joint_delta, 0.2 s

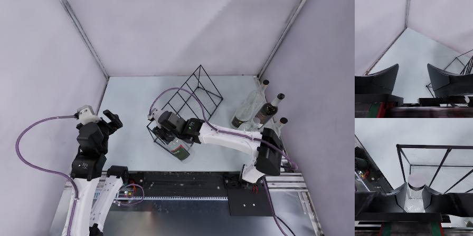R joints 66 96 78 -28 6 6, 194 94 162, 38 59 -71, 84 -54 0, 41. L joints -5 25 42 -33 -23 -20, 217 343 264, 92 30 -25, 36 -90 25, 86. Camera -121 11 856, 51 3 -86, 1 -100 -2

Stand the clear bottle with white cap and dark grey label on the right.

R499500508500500502495
